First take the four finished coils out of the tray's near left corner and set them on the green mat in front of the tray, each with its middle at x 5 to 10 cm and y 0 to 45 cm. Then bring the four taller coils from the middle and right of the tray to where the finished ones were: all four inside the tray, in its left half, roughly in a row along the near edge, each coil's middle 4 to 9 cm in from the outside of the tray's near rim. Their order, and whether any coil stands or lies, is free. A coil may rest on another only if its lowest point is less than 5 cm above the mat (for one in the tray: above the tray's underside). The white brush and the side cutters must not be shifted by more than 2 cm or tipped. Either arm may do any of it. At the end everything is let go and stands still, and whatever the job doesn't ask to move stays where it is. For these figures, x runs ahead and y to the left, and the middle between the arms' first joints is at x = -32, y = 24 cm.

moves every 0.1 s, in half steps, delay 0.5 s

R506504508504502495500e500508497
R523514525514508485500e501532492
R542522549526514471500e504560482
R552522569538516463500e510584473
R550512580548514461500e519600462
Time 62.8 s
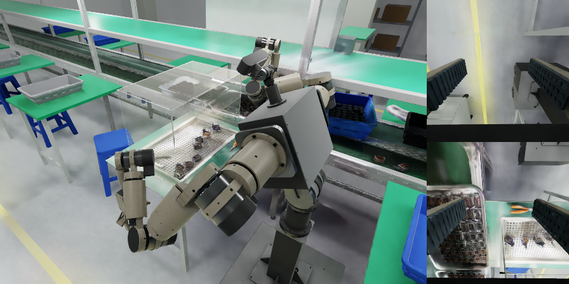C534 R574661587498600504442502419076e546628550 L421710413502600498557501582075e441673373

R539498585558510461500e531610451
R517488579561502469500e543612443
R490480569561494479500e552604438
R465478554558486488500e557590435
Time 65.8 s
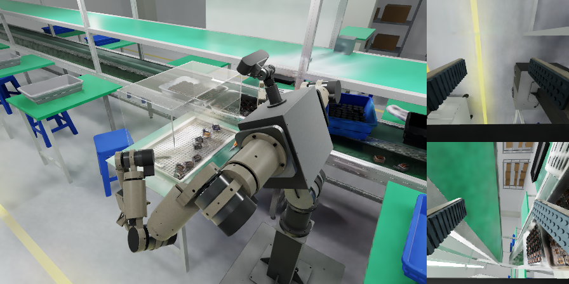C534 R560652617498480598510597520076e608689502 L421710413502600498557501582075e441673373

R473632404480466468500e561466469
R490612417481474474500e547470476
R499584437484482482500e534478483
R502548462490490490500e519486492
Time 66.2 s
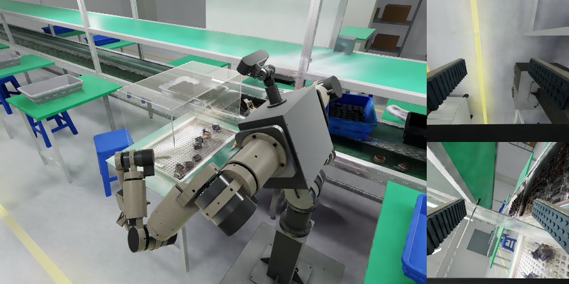C534 R540679599457494590532593521076e627685492 L421710413502600498557501582075e441673373

R500518486497496495500e508496497
R500504497
hold
hold
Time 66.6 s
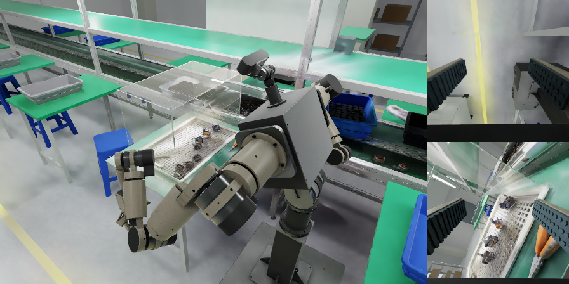C534 R536704581440517578546587516076e638679486 L421710413502600498557501582075e441673373

hold
R494502499e500504503
R477504495502494499500e493508507
R452506485504484495500e487514512
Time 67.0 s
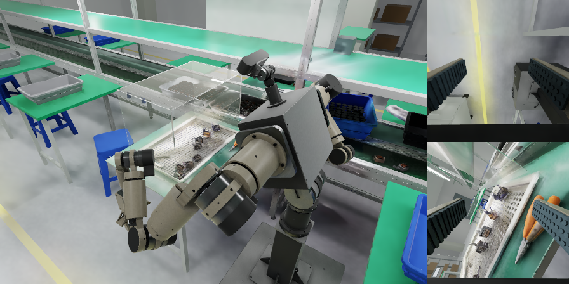C534 R536705579439519577547587516076e639679486 L421710413502600498557501582075e441673373

R433508479503478490500e478520518
R417508473506472488500e470526524
R403506464510468486500e462530530
R394508458513464483500e454532535
R387506448516458484500e450534543
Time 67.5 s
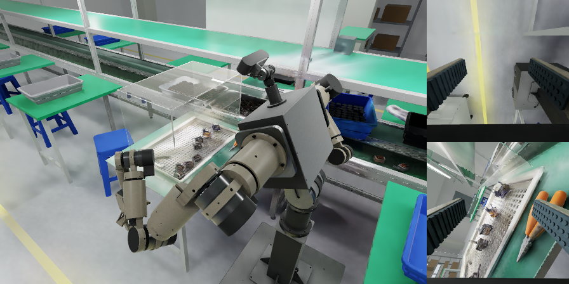C534 R531706578435519574548585520076e637681488 L421710413502600498557501582075e441673373

R388504443519454482500e445532547
R391504440522452479500e437528550
R398504440525452477500e432524553
R407504439528452477500e429518556
